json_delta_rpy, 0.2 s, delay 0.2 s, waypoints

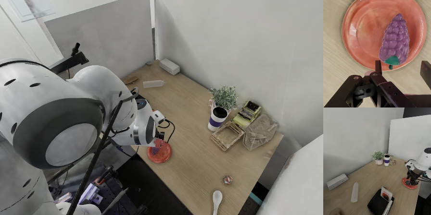R 468 64 65, 12 -10 -99, -56 82 -15, 58. Camera 212 -241 868, 45 43 -78, 70 -72 0

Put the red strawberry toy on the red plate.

{"arm": {"position": {"x": 29.2, "y": 32.8, "z": 13.9}, "rotation": {"roll": 4.5, "pitch": 1.1, "yaw": 17.8}, "grip": 0.80}}
